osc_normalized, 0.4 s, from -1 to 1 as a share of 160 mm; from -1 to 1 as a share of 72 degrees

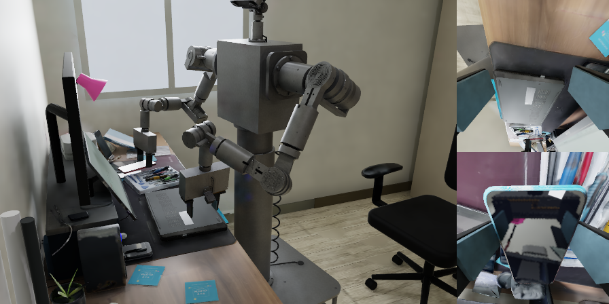R 278 -527 65, 8 1 -100, -12 99 0, 78. L 330 171 151, -1 -17 -99, 100 1 -1, 82. Base. Camera 855 1206 766, -48 -81 -34, -86 51 0

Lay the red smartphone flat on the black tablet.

[0.191, -0.638, -0.086, 0.000, -0.003, -0.208, -0.47, 0.000, 0.000, 0.000, 0.000, 0.000, 0.000, -1.00, 0.000, 0.000, 0.000]
